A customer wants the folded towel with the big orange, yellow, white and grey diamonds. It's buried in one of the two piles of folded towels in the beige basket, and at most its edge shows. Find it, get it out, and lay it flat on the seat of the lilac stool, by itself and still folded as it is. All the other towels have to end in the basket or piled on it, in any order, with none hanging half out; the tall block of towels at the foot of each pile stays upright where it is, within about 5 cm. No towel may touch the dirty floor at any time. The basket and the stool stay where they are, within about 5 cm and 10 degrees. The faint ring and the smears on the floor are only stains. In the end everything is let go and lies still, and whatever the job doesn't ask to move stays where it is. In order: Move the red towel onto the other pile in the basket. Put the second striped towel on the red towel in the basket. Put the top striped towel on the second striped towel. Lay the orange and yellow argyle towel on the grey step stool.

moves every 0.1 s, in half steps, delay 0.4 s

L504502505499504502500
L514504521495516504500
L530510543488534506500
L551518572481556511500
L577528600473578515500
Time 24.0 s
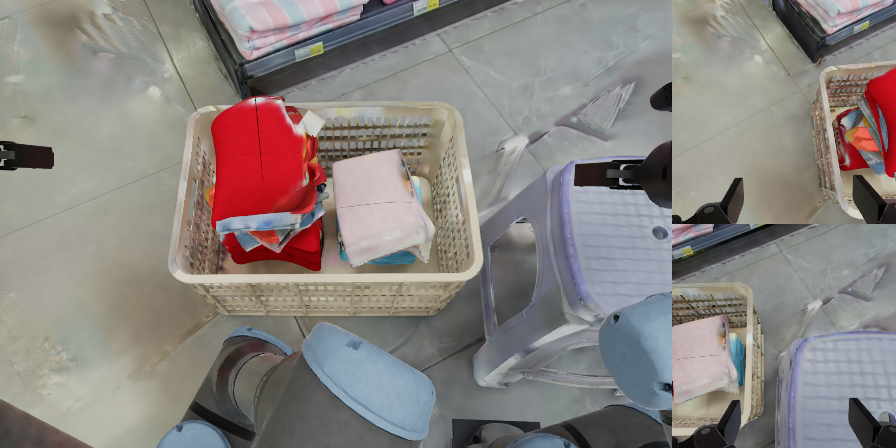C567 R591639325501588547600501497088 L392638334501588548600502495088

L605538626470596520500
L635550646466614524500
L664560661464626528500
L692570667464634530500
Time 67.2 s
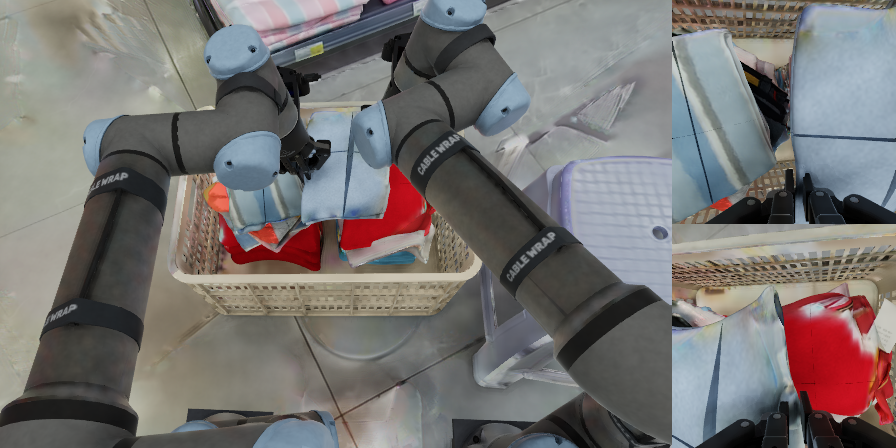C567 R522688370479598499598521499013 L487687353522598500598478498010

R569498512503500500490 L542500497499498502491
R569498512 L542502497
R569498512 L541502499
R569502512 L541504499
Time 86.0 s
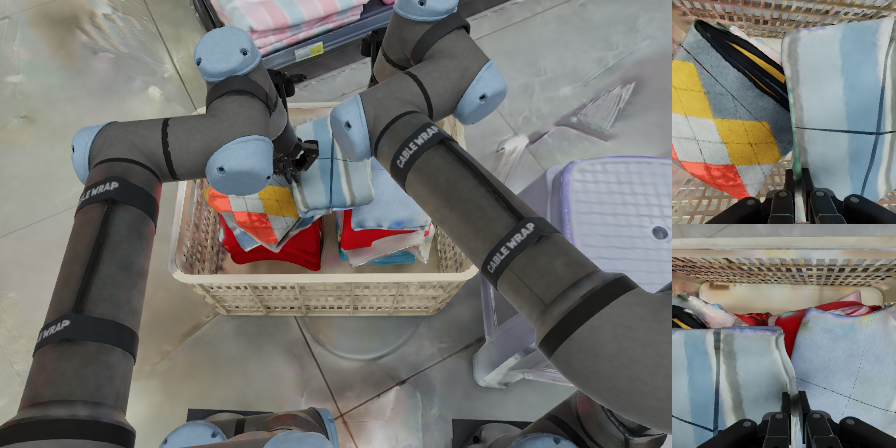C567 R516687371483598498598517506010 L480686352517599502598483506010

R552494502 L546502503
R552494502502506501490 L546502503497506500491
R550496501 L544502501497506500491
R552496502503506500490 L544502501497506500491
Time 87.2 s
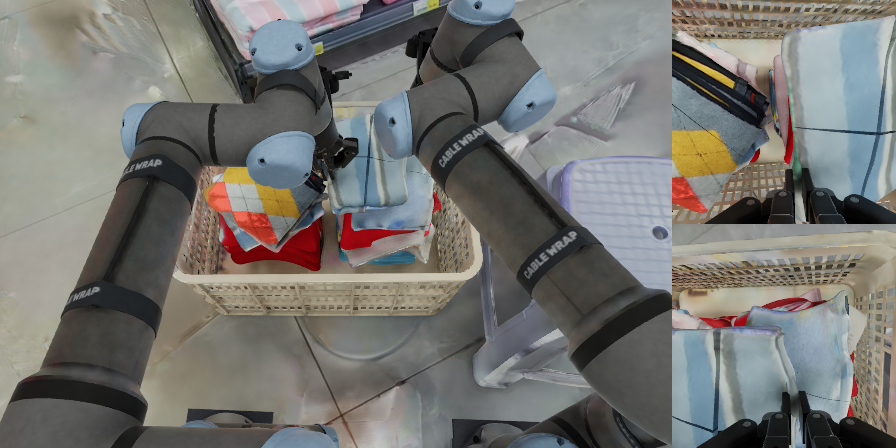C567 R534687371483598500598517500010 L497687353517599500599483499010

R547512501503506500490 L542518502499506502491
R546518500 L540524500
R542518502 L537526501499504502491
R534526501 L528534499
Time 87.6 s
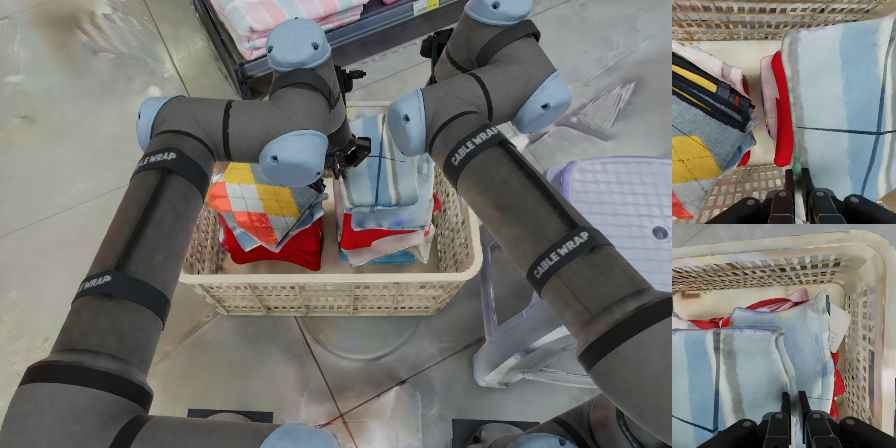C567 R540687371483598499598517497010 L502687354517599500598483497010

R526530502 L521538499
R519536502 L514546498
R513540503 L510548497
R509544502 L505550496
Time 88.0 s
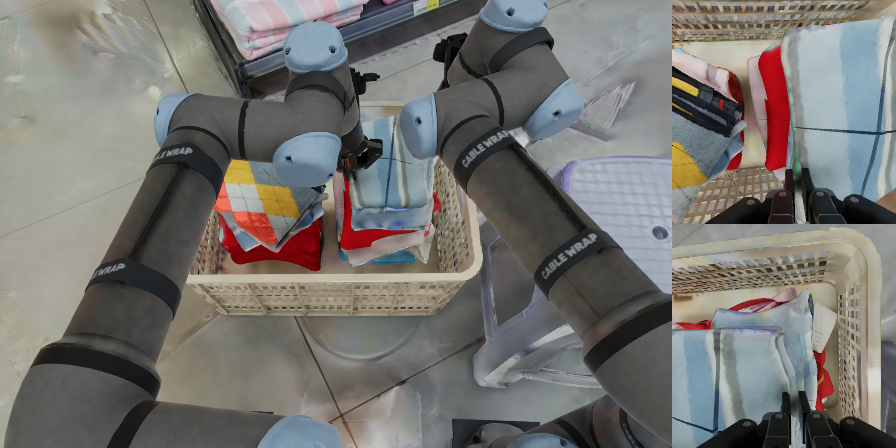C567 R545690370483598500598517496010 L507690355517599500598483495010

R506546502 L502550497
R506548502 L502552497
R506538502 L501540496
R506534502 L501538496
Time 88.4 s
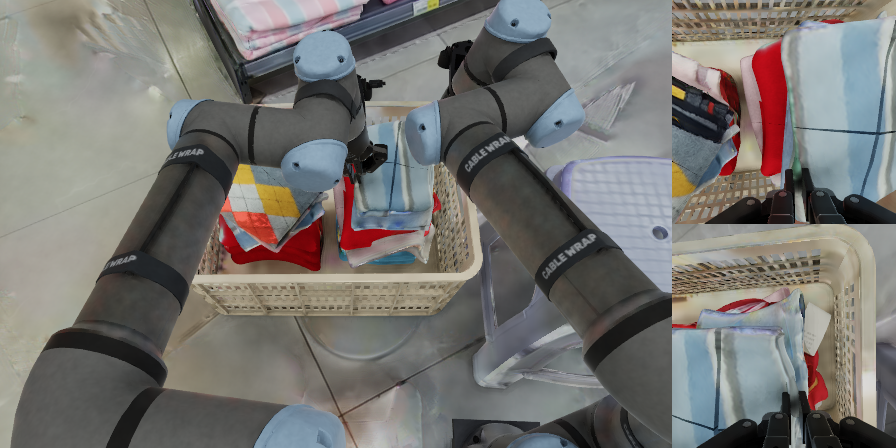C567 R546693370483598501598517495010 L509694355517599500598483495010

R503530502 L501534496
R503522502 L501526496
R505514504 L501520496
R505508504500502500514 L499514494498502499514
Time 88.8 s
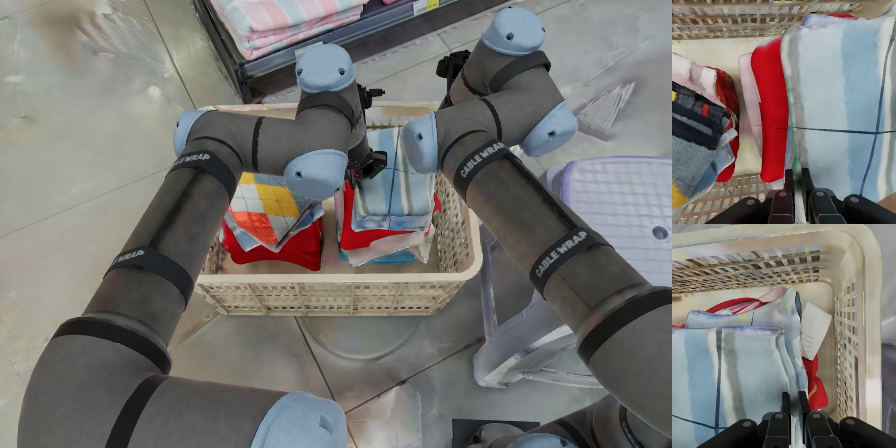C567 R546699370483598501598517496010 L509699355517599500598483495010

R506504502500502500512 L499510494498502499513
R506502502500502500512 L499508494497502500513
R506502502501502498512 L499506494497500500513
R504502501500502500509 L500504497500500500505
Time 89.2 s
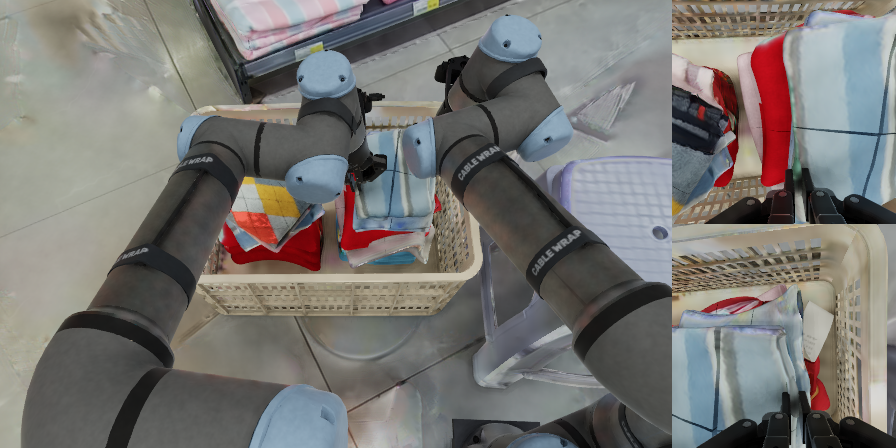C567 R546702370482598501598518496010 L509702355517599500598483495010

hold
hold
hold
hold
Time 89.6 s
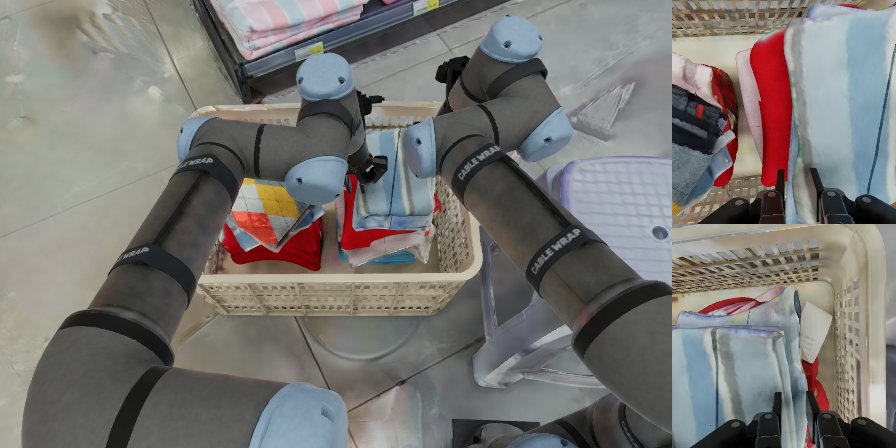C567 R547702371482598501598518495023 L509703355517599499598483494023

hold
hold
hold
hold
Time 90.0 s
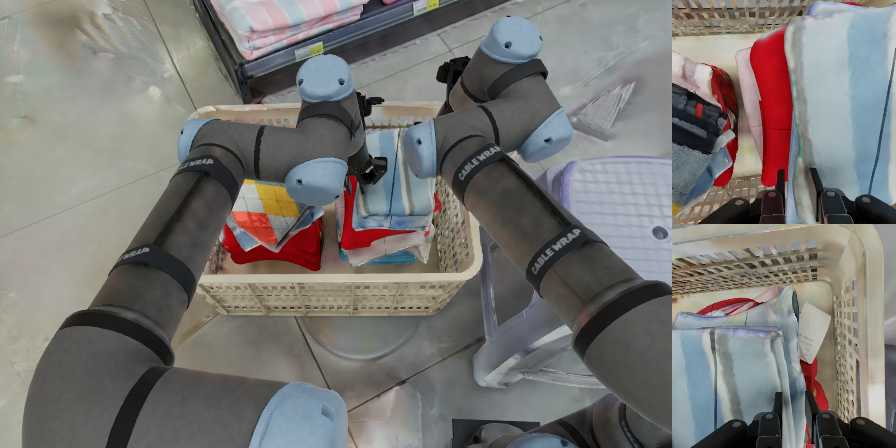C567 R547702371482598501598518494022 L509703354517599499598483494023

R500488500 L500488500
R500476500 L500476500
R500466500 L500468500
R499454502500498500520 L500458500500500500520
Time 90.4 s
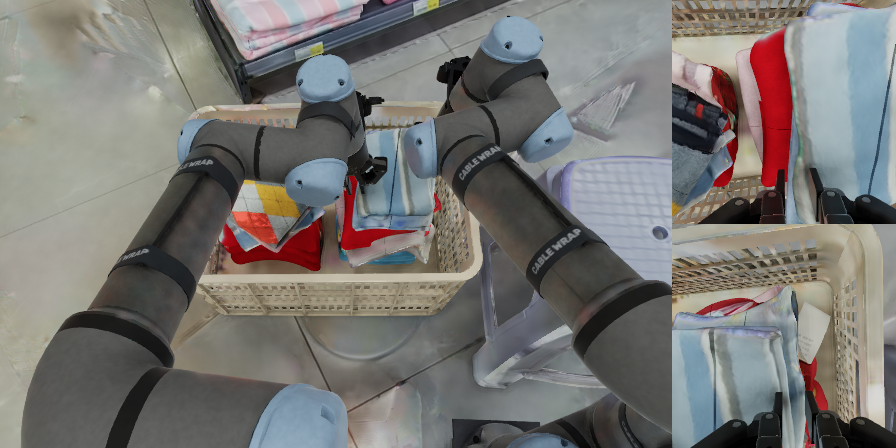C567 R547702371482598501598518494022 L509703354517599500598483494023

R499450502501498498520 L500454500500500500520
R499450502501498498520 L500454500500500500520
R499448502503500500520 L500454500499500502520
R497448500502500501512 L500452500497500500506
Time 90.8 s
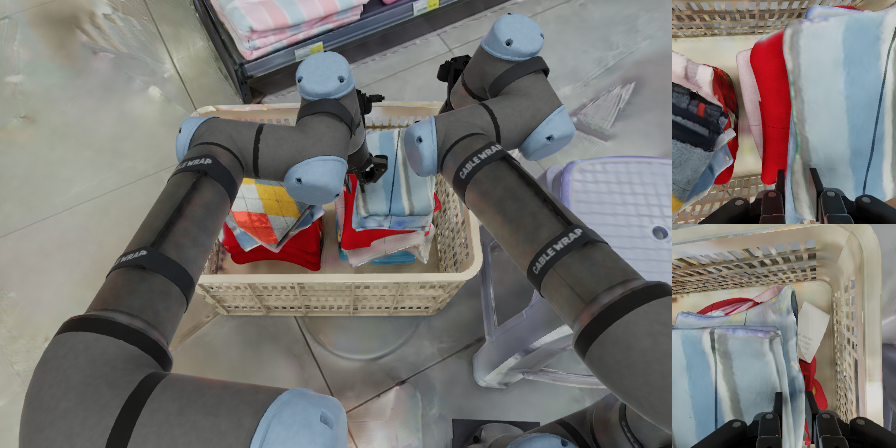C567 R547701371483598500598517494022 L509701354517599500598483494023

R497448500 L500454500
R498460499 L500466500
R498472499 L500476500
R500482500 L500486500
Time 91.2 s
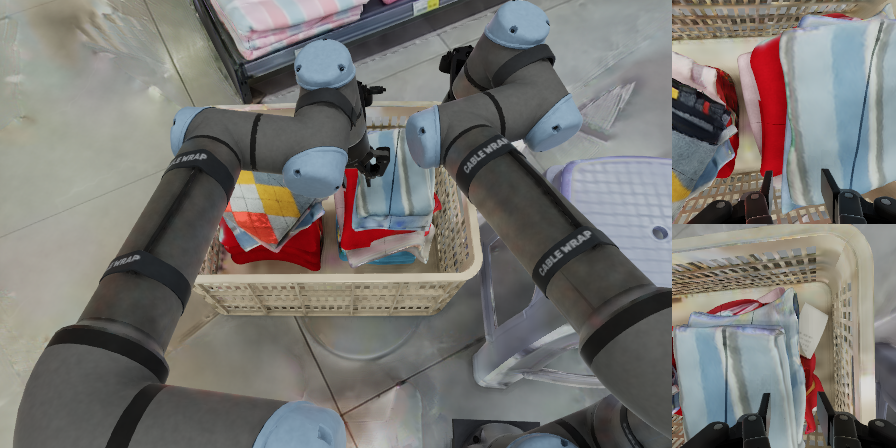C567 R547695371483599501598517495042 L509695354517599500598483494043

R500488500 L502492501
R499490502 L502496501
R499494502
R499496502
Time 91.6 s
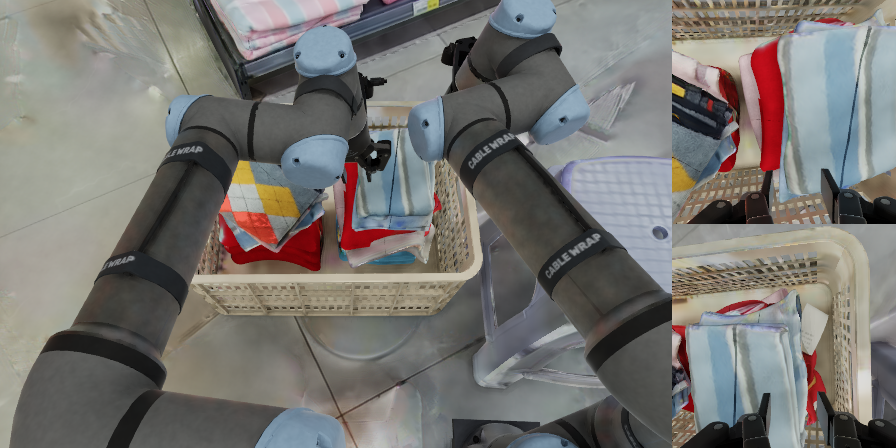C567 R547691371482598501598518495042 L509691354517599499598483495043

hold
hold
hold
hold
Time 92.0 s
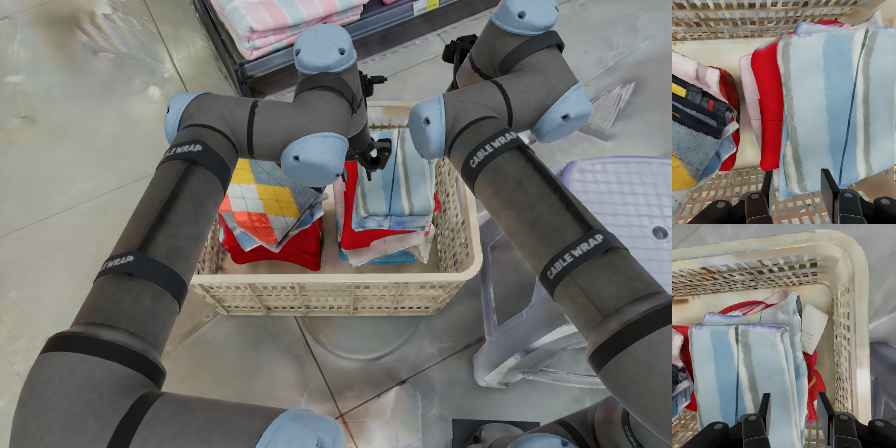C567 R547689371482598501598518495042 L509690354517599499598483495043

L494502505502502501500
L478500519502506501500
L457500540503512502500
L426498564505520504500
L396500586504528505500
L368500603504534505500
L341502615504540508500
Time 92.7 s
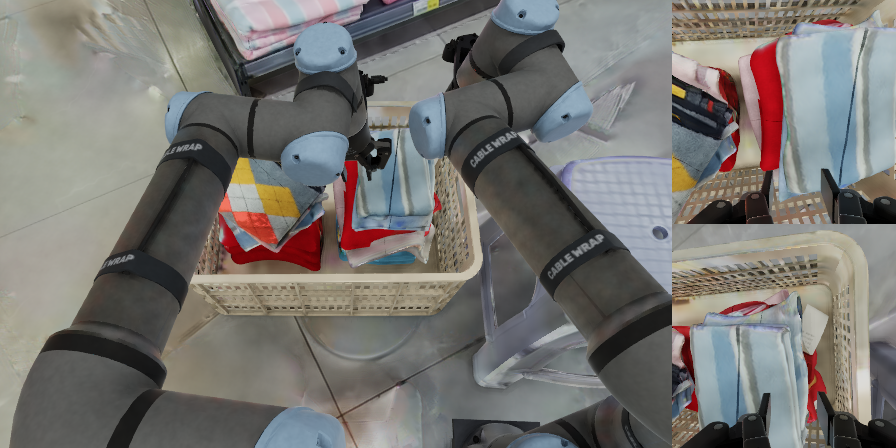C567 R547689371482598501598518495042 L508690356517599499598483493043

L319504618502544507500
L303504616502546507500
L296506608501548506500
L294508597501546506500
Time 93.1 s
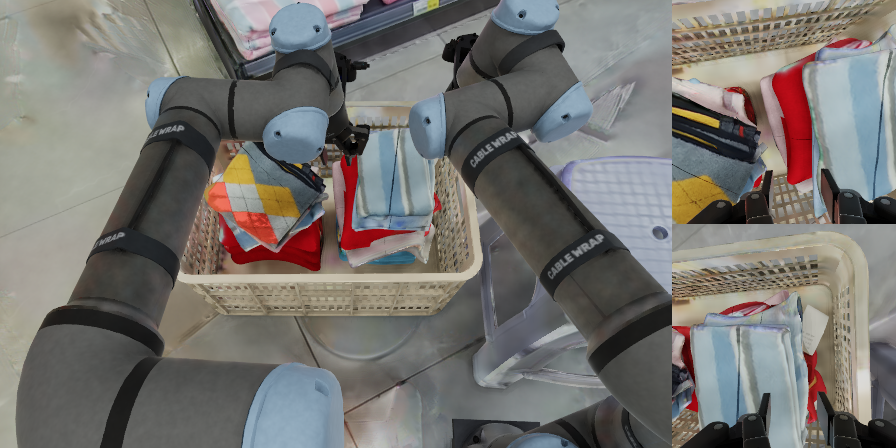C567 R547689371482598501598518495042 L498690364515599499597485483043

L303508583499544504500
L320510566499538504500
L347508551500532503500
L385506535499524502500
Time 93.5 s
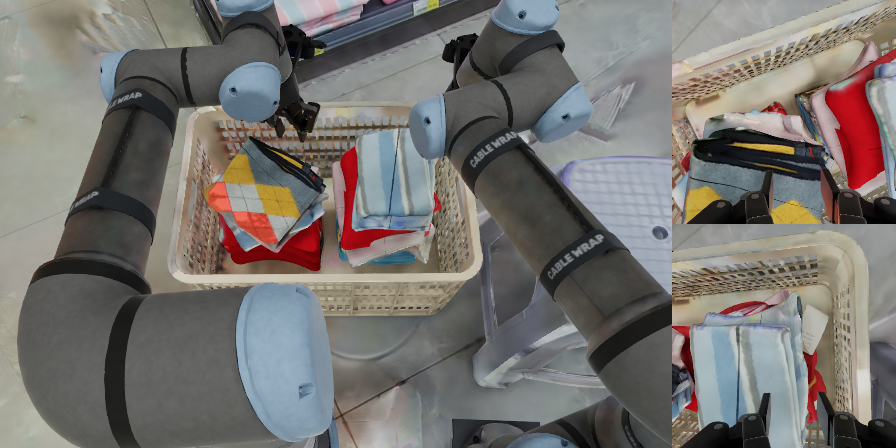C567 R547689371482598501598518495042 L475691379512599497593488465043

L424504520499516502500
L456502511499508502500
L476502505
L488500503
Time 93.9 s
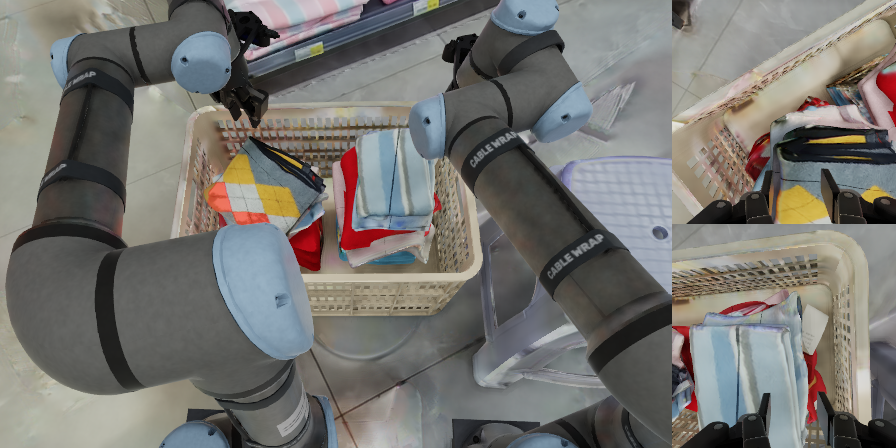C567 R547690371482598501598518495042 L452692388509599495585489449043

L492500501
L494500501
hold
hold
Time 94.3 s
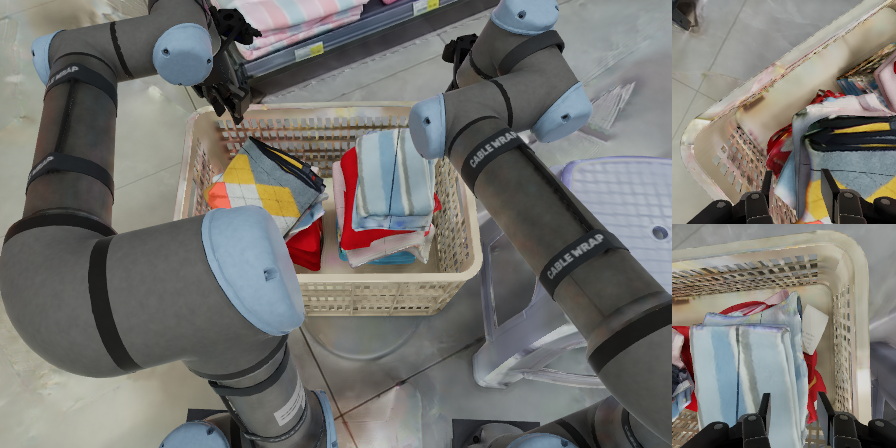C567 R547690371482598501598518495042 L447692389509599494583489446043

hold
hold
R494500498
R476500495498504499500
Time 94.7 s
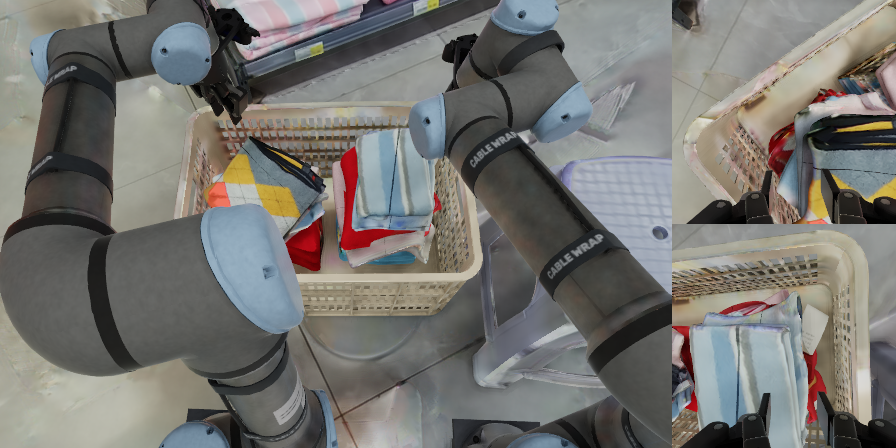C567 R547690371482598501598518495042 L446692390509599494583490446043

R450502489498510499500
R419504483498518499500
R387508473497526500500
R358508464497532500500
R337508453494538501500
R321510441494542501500
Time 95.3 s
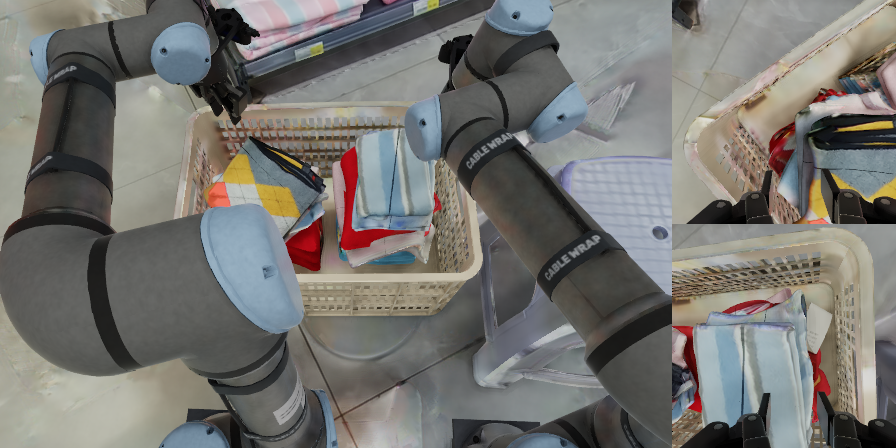C567 R543690370483598501598517492042 L446692390509599494583490446043

R311510428493544502500
R308510418495546504500
R313510412495546504500
R324508408495544504500
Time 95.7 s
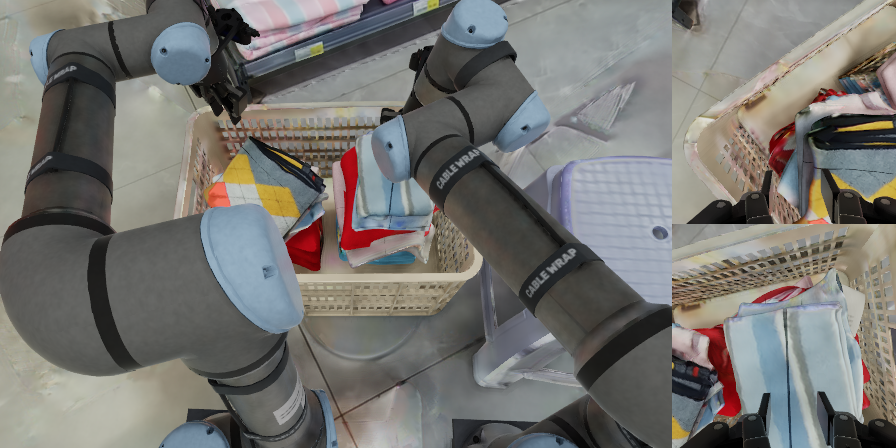C567 R526691366483599501596517478042 L446692390509599494583490446043

R341508408495540504500
R362506414495534504500
R389504425495528504500
R420502443496522502500
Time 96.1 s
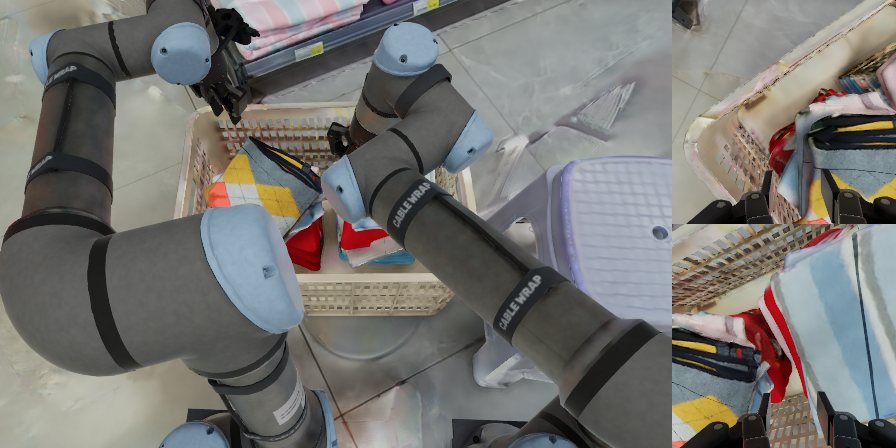C567 R503693356482598502590517460042 L446692390509599494583490446043

R448502463498514503500
R471500478499508502500
R486498489
R494498495
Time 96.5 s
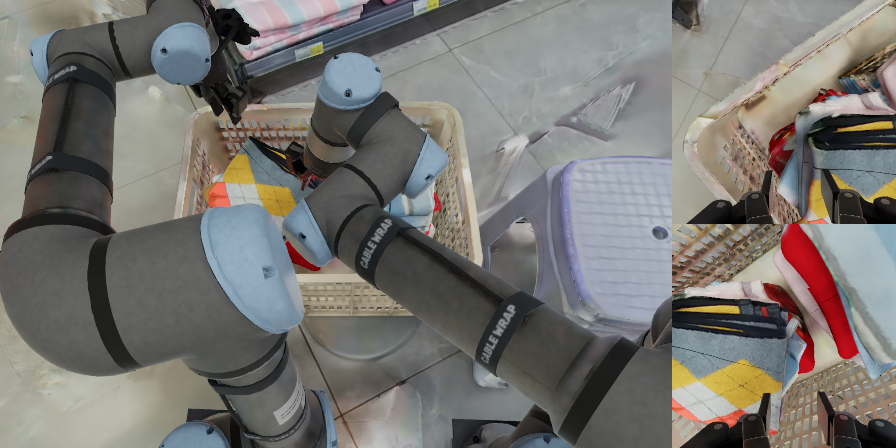C567 R487694346481598502583517448042 L446692390509599494583490446043

R497498498
hold
hold
hold
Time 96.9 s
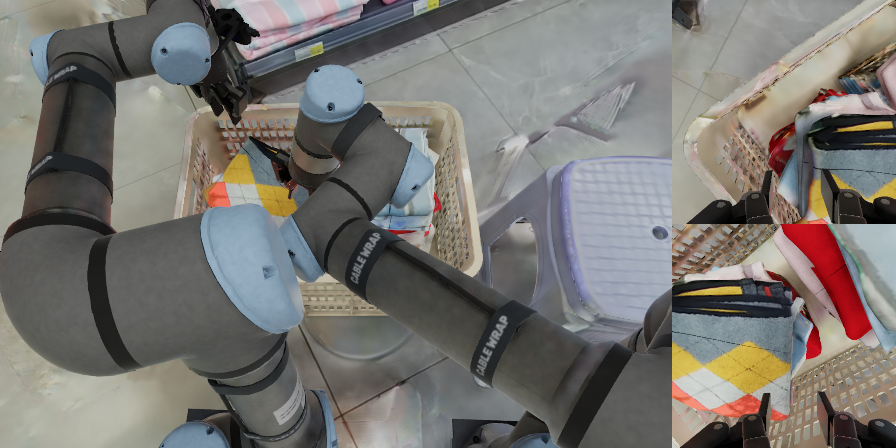C567 R483694343481598502582517445042 L446692390509599494583490446043

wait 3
R497512500502502501500 L503506500502502501500
R497524500502504504500 L506514502502504501500
R494534501504506505500 L508520503503506502500
R494534501502506504500 L508520503503506502500
R493540500501506506500 L508524503503506502500
R493544500501506506500 L509526505502508504500
R491548498502506507500 L509528505504508505500
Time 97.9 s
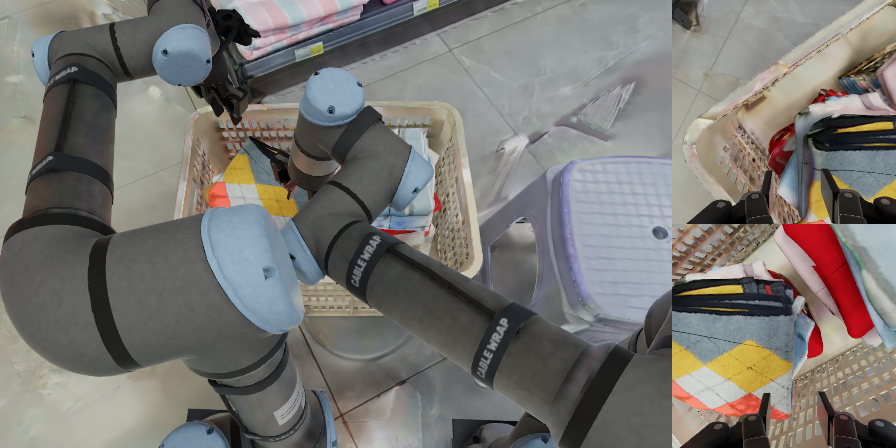C567 R483695343480598503581519444042 L446693390508600495583490445043

R491542498501506506500 L508526503502506504500
R491544498501506506500 L508530503502506504500
R491544498502506504500 L509532502502506504500
R491546498502506504500 L509536502502506504500
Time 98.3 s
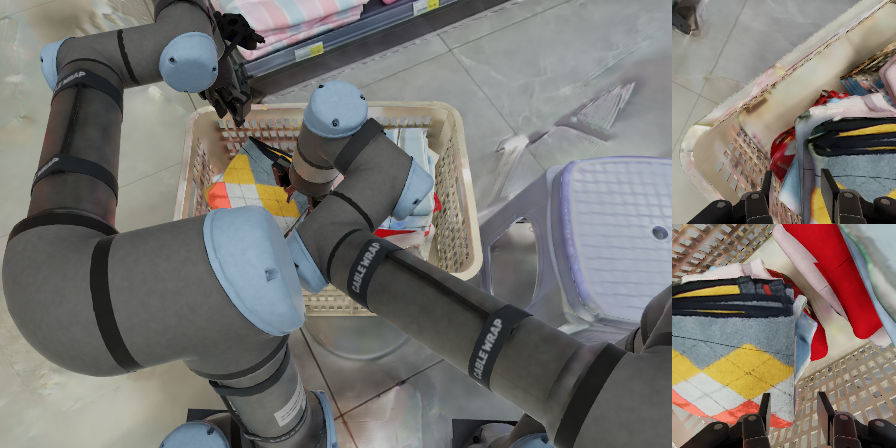C567 R482699343477597505579521442042 L448696390507600496581492442043

R493542500 L506532502
R492542501 L504536501
R490544503 L503540500
R489544501 L503542500
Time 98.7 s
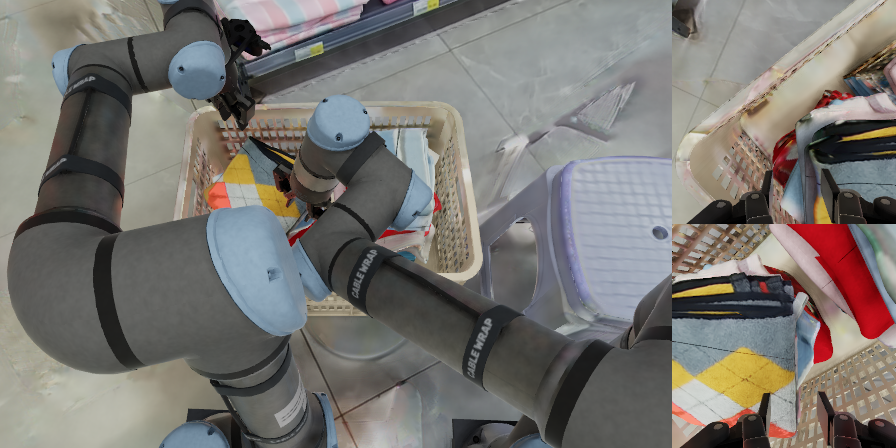C567 R481704343475597506577523440042 L448698391505600497580494441043

R490540503 L503540500
R492536501 L501538498
R494528501 L501528498
R497520500 L501520498
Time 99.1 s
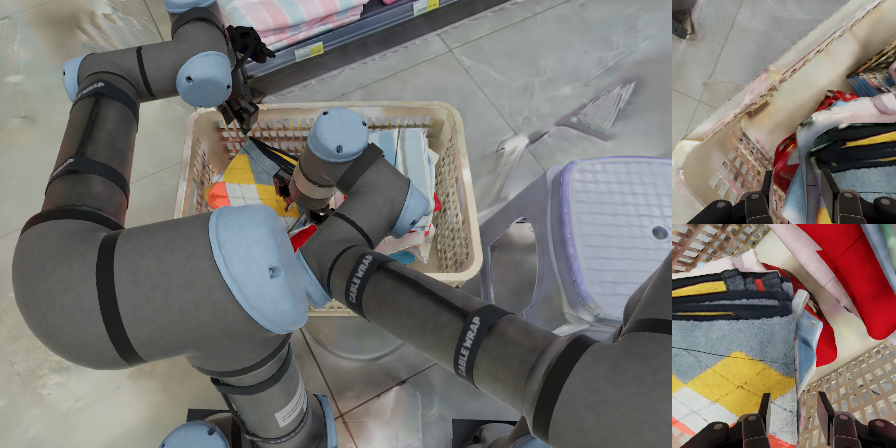C567 R480708343474596507576525440042 L449702391504600498579495439043

R497512500500500500460 L500512500500500500460
R498508499500500500460 L500508500500500500460
R498506499500500500460 L500504500498500499460
R498506499
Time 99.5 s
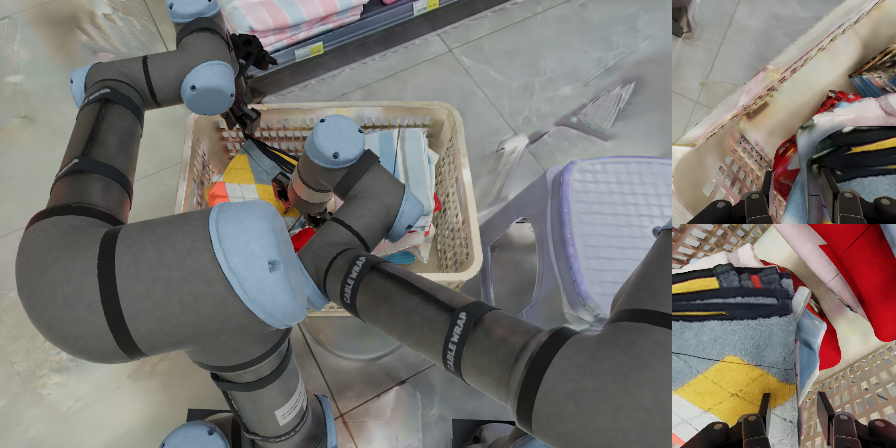C567 R479713344474596507576525439042 L449707391504600498579495439043

R502506497498500499467 L500500500500500500472
R504508495497500498480 L498498503500500500481
R505508494497500498490 L496496505502500501481
R505506494497500498490 L496496505502500501481
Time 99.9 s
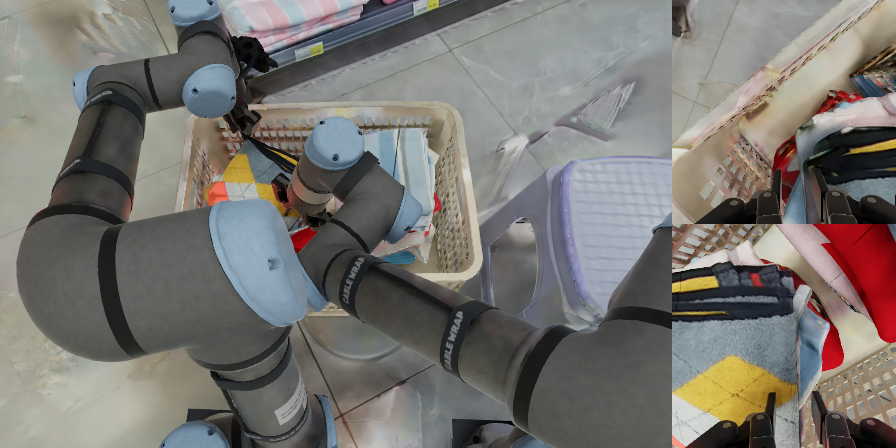C567 R479713344474596508575526440026 L450708390504600497579495439024

R504506495497500498490 L496496505
R504506495 L495496504
R504506495 L495496504
R504506495 L496496502
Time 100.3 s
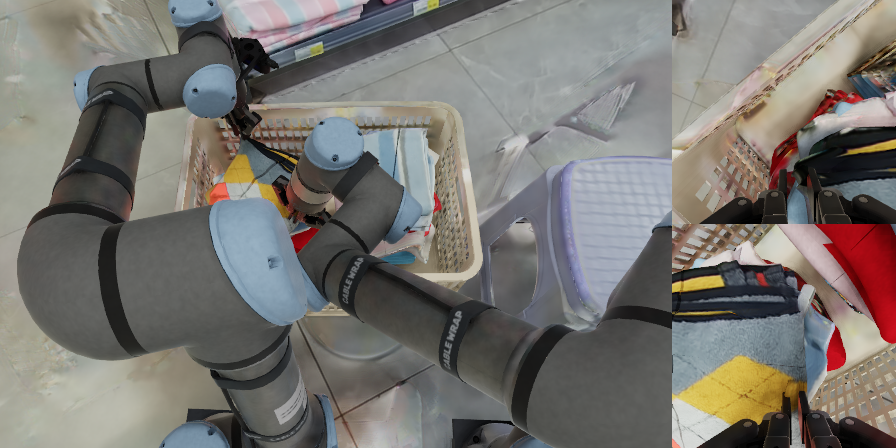C567 R478713344474596508575526440010 L450708390505600497579494439020

R504504495 L496496502
R504492495 L496484502
R504480495 L497472500
R502470497 L497460500
R502470497 L497460500
R500464500 L497456500
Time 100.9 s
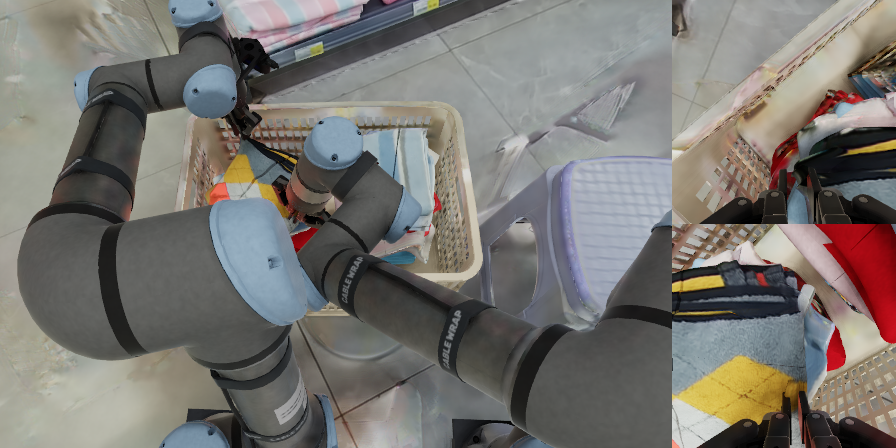C567 R478713344474596508575526440010 L450708390505600497579495439020

R500458503 L498454499
R499452504 L498450499
R499460504 L500456500
R500458503 L500454500
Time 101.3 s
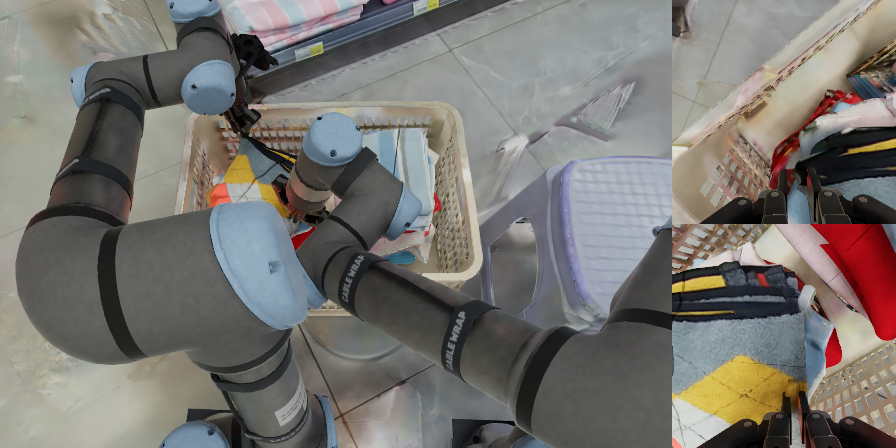C567 R479711344475597507576524439010 L450705390504600497579495439019

R500456503 L500452500
R499452504 L501448498
R500460503 L500456500
R500470503 L500466500
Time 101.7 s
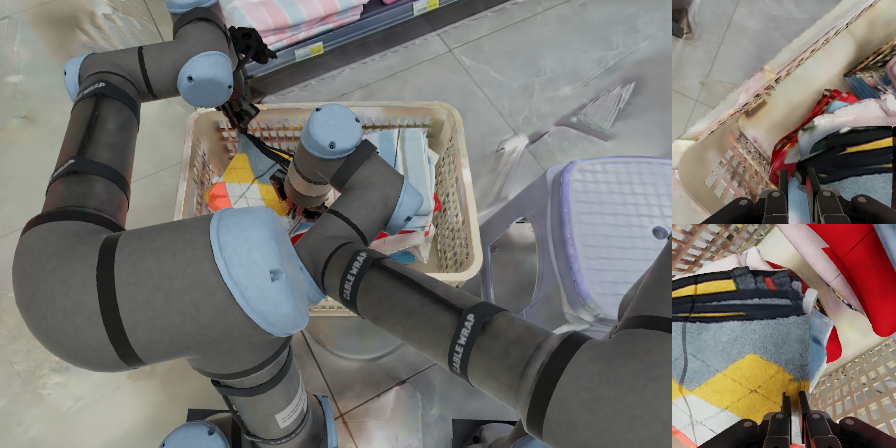C567 R478706344475597507576524439010 L450701390504600497579495439018

R500480503 L500476500
R500488503 L499484502
R502490501 L499488502
R502494501 L499490502
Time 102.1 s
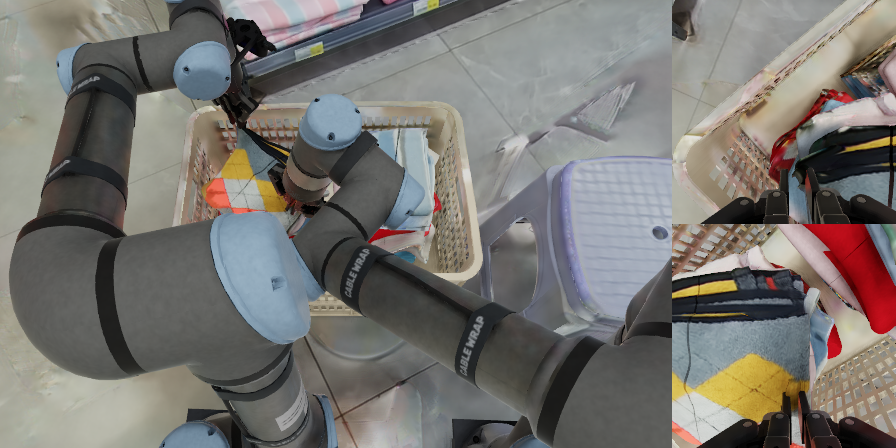C567 R478702344475597507576524439010 L450696390504600497579495439017

R502496501 L497494500
hold
hold
hold
